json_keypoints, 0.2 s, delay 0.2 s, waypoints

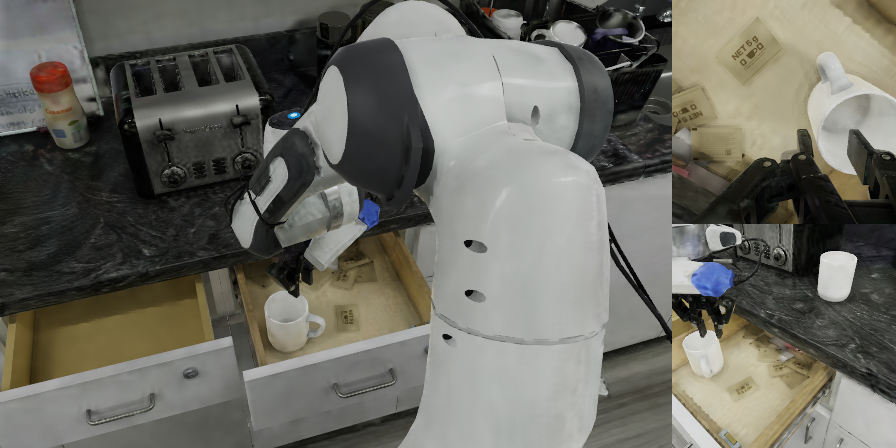R 575 10 -31, 0 1 -100, -57 82 1, 33. Camera -114 160 773, 70 -22 -68, -30 -95 0
{"arm": {"points": [575.0, 9.1, 88.8, 589.8, -11.8, -31.3, 559.7, 31.4, -31.0]}}

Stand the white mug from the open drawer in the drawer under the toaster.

{"arm": {"points": [575.5, 9.9, 87.1, 590.5, -11.1, -33.1, 560.0, 32.5, -32.8]}}
